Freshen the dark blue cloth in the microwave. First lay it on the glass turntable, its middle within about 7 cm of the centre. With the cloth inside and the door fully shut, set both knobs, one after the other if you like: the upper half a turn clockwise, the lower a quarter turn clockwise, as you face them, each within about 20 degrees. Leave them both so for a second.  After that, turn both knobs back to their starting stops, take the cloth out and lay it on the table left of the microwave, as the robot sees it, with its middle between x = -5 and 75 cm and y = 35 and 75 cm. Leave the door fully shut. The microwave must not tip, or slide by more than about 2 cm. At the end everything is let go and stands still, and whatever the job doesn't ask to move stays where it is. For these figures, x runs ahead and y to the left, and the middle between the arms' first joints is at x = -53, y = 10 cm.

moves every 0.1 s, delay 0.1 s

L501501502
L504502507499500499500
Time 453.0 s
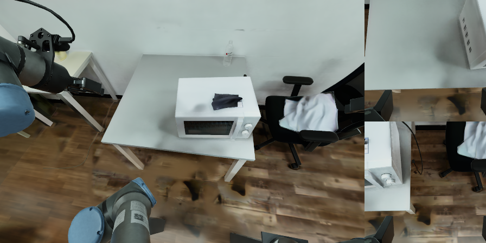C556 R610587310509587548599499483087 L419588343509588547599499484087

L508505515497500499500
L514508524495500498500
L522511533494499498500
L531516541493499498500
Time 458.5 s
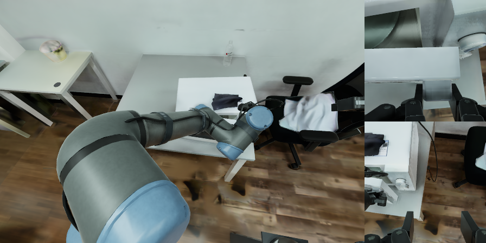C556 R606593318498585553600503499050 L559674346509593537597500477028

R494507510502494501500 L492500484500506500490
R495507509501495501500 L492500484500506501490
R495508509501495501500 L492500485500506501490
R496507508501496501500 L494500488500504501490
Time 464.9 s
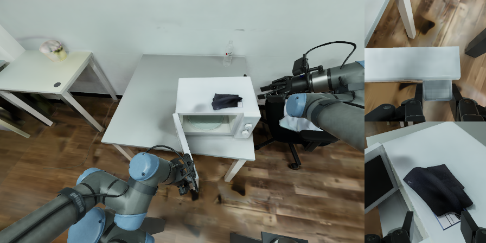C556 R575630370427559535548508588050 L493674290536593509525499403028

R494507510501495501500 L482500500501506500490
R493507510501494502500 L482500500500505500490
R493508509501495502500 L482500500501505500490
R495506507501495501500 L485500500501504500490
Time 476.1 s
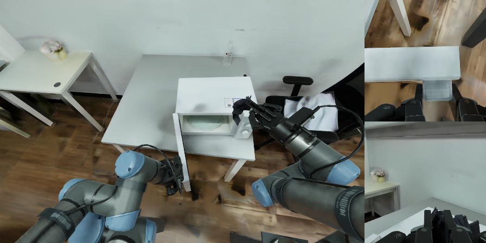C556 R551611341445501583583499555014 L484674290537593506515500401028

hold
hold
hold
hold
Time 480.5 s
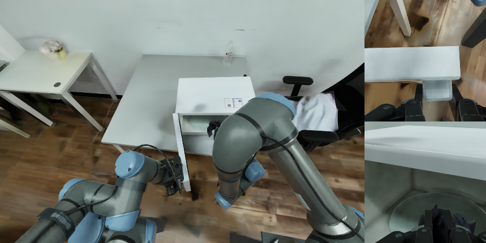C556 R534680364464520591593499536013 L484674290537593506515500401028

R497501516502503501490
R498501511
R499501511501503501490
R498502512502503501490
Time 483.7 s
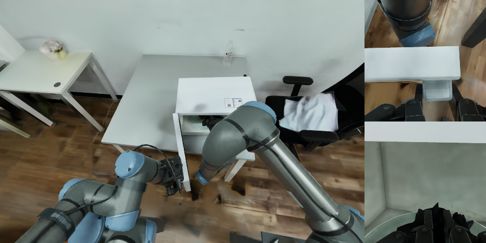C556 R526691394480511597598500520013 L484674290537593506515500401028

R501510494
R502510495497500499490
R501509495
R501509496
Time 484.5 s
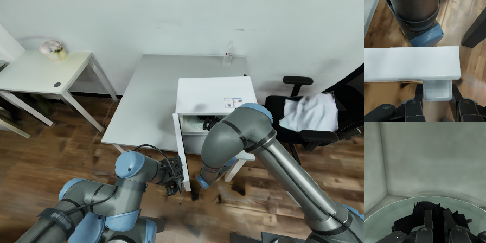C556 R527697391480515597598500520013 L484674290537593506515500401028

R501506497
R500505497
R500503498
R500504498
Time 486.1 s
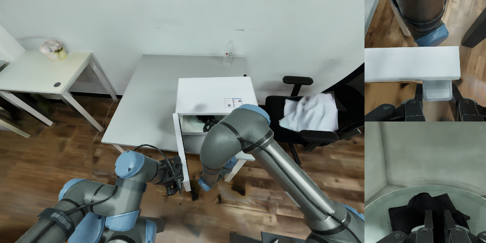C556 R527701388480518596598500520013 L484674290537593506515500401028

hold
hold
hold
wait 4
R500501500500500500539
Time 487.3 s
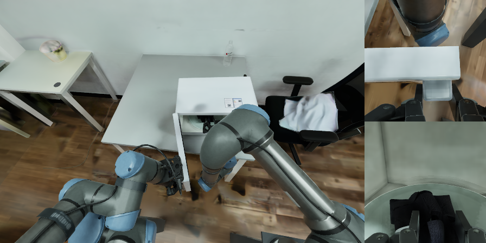C556 R527701388480519596598500520045 L484674290537593506515500401028

hold
hold
hold
hold
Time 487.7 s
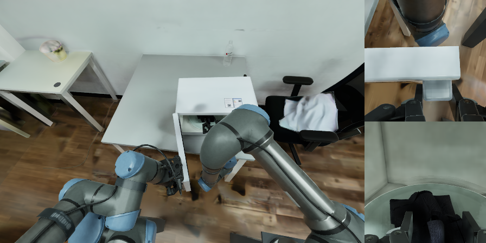C556 R527701388480519596598500520052 L484674290537593506515500401028

hold
hold
hold
R502489495
R503479491
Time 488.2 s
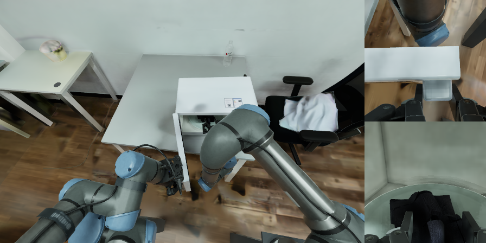C556 R527701388480519596598500520052 L484674290537593506515500401028

R506471480496499499500
R508472473493498498500
R508479474492497498500
R505487481495498499500
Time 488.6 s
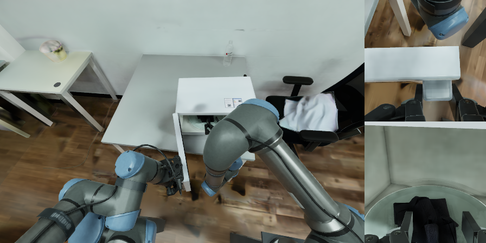C556 R530693380479525595598500522052 L484674290537593506515500401028

R504492486496498499500
R504492486496499499500
R504491487496498499500
R504492488496499499500
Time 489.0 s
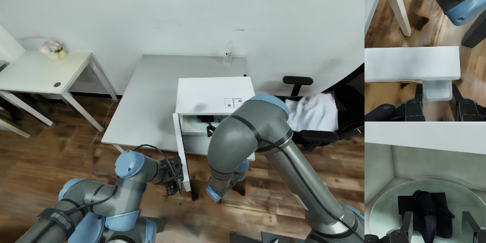C556 R532690375477531592597499524052 L484674290537593506515500401028

R503493489496499499500
R502495493
R501496493498499500500
R502496493
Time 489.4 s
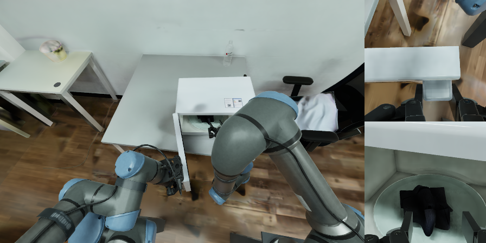C556 R533688371477535591597500525052 L484674290537593506515500401028

R502495491498499500500
R502495493498499499500
R501495493497499499500
R502495494
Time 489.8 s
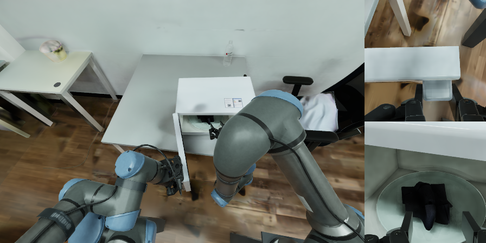C556 R533687368476538589596500527052 L484674290537593506515500401028

R502495495
R501496495499499500500
R501496496
R501497496498499500500
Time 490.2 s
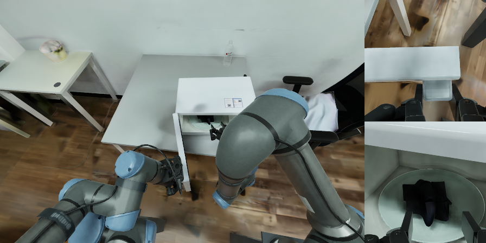C556 R534686366475539588596500527052 L484674290537593506515500401028

R501497497
R501497497
R501497497
R501497497499500500500
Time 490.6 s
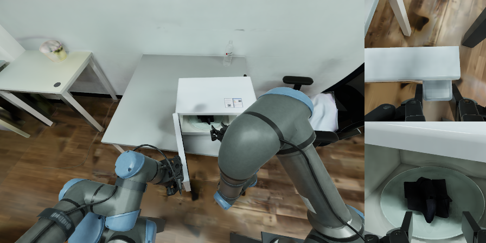C556 R534685365475541588596500528052 L484674290537593506515500401028

R501497497
R501498498
R501498498
R500497498499500500500
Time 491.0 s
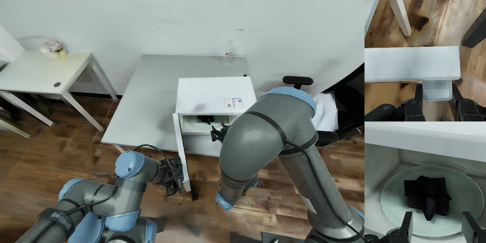C556 R535685364475542587596500528052 L484674290537593506515500401028

R500497498
R500497498
R500498498
R500497497500499500500
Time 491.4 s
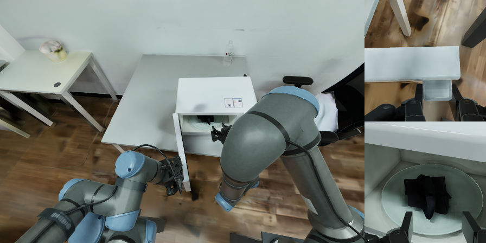C556 R535684363475543587596500528052 L484674290537593506515500401028

R501497498
R501497498
R501498500
hold
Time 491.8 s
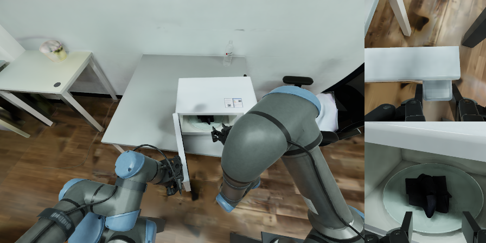C556 R535684362474543586596500529052 L484674290537593506515500401028

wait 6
R505500497
R510500494502500500500
R514501492503499501500
R515502491503499501500
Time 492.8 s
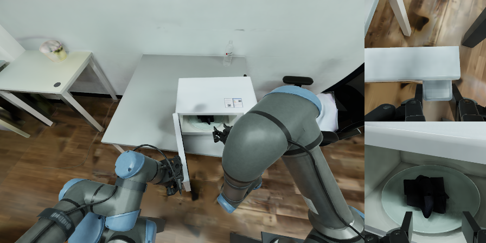C556 R537683361474541587596500529052 L484674290537593506515500401028

R515502491503499501500
R514502491503499500500
R510503494
R510502494502499500500
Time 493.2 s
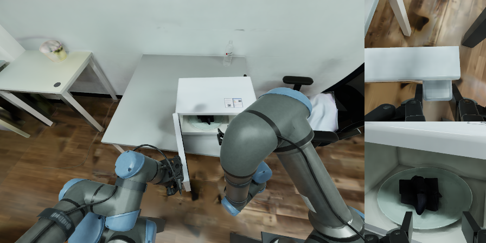C556 R543683358472537589595500530052 L484674290537593506515500401028

R511502493502499501500
R514502492503499501500
R515502492503499501500
R515502492503499501500
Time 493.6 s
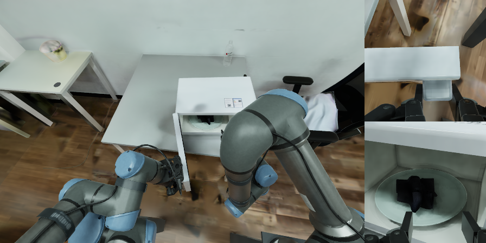C556 R546683356471534589595500531052 L484674290537593506515500401028

R515502491503499501500
R509502494
R509502495 L505500502500498501490
R510502497 L511500503500496501490
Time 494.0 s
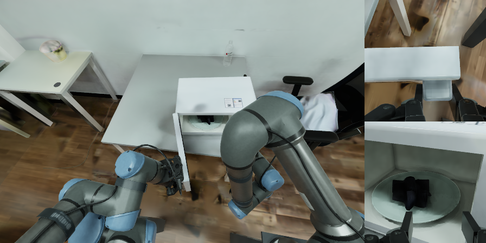C556 R551683354469530590595500532052 L484674290537593506515500401028

R514502496 L516500504500494501490
R513502497 L515500504501494500490
R513502496 L515500504501494500490
R513502496 L514500504501494500490
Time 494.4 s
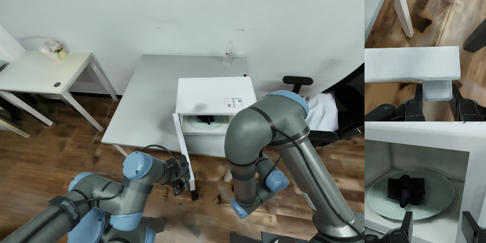C556 R555683353469530590595500532052 L490674290537593508522500402028

R513502496499501500500 L515500504500494501490
R511501497 L512500503500495501490
R511501497 L512500504500495501490
R512501497 L513500505500495500490
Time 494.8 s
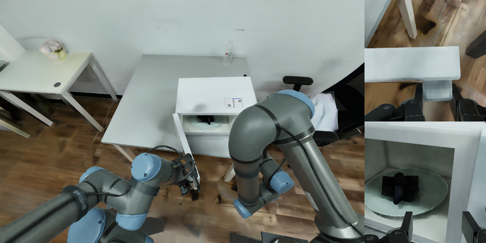C556 R560684351470531590595500531052 L495674291536593510528500404028

R513501497 L515500506500494500490
R513501496 L515500506501494500490
R513501496 L514500506501494501490
R513502496 L514500506501494501490
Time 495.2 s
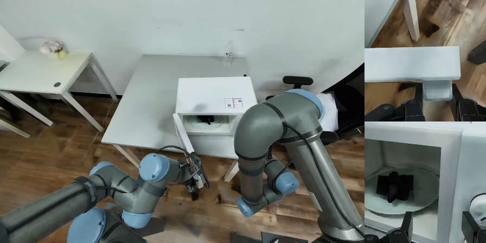C556 R564683351470531590595500531052 L501674292535593513535499406028

R513502497500501500500 L514500506500494500490
R510502497 L512500505500495500490
R510501497 L512500506500495500490
R511502496 L513500507501495501490
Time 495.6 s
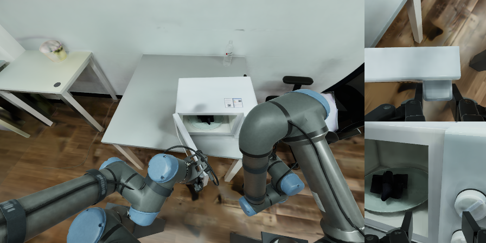C556 R569683350471530591595500530052 L506674294535593515541499409028

R513501496 L515500508501494500490
R513501496 L514500508501494500490
R513501497 L514500508500494500490
R513501497 L514500508500494501490
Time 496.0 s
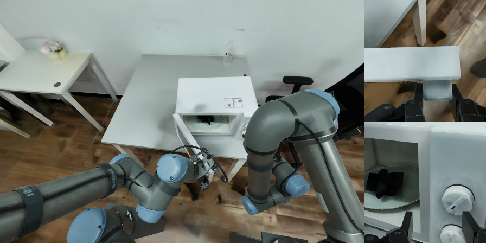C556 R573683348471530591595500530052 L512674296534593517547500412028

R513501497 L514500508500494501490
R510501497500501500500 L511500507501495500490
R510501497 L511500507500495500490
R511501497 L511500508500495500490
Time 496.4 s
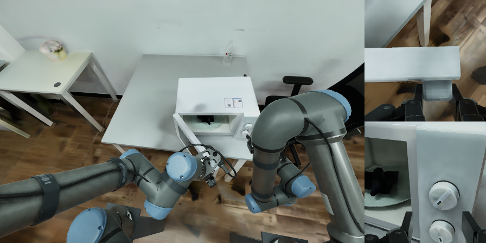C556 R578683348472530591595500530052 L517674298532593520553500415028

R513501496 L513500510500494501490
R513501497 L513500510501494500490
R513500497 L513500510501494500490
R513500497 L513500510501494500490
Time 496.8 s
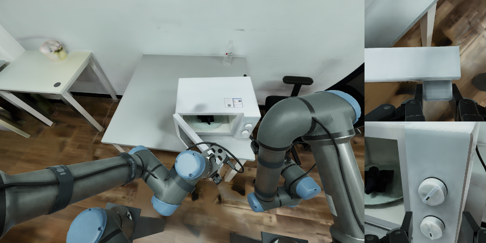C556 R582683346472530591596500529052 L522674301531593521558499419028

R512501497 L513500510500494501490
R510501498500501500500 L511500509500495501490
R511501498 L510500509500495500490
R511500497 L511500510500495500490
